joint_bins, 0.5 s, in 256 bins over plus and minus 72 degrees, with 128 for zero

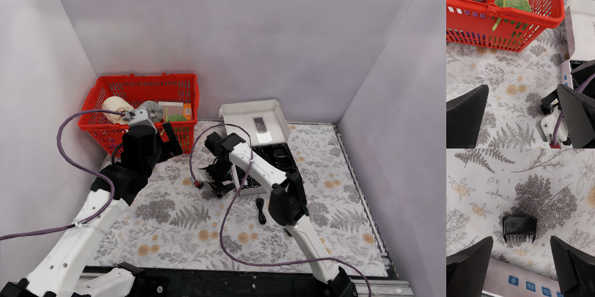R joints 42 146 139 -80 -25 -84, 350 53 52, -24 35 -91, 81 58 1, 72. L joints -20 68 71 -29 -19 -27, 356 222 302, 91 3 -41, 15 -95 28, 85. Camera -86 41 858, 62 -1 -79, 2 -100 2

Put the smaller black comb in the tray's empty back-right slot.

127 126 118 136 128 129 216 128 128 128 128 128 128 255
